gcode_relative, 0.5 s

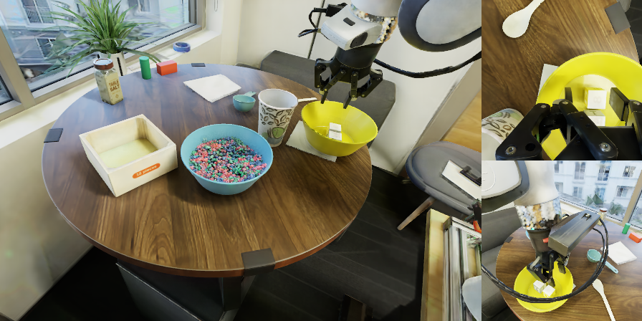R 491 -105 99, 8 -22 -97, -95 -30 -1, 49. Camera 409 500 391, 34 -66 -67, -85 -53 9

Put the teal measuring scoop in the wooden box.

G91 G1 X114.7 Y-0.1 Z-12.4 A-4.1 B-1.3 C-1.9 S49.7
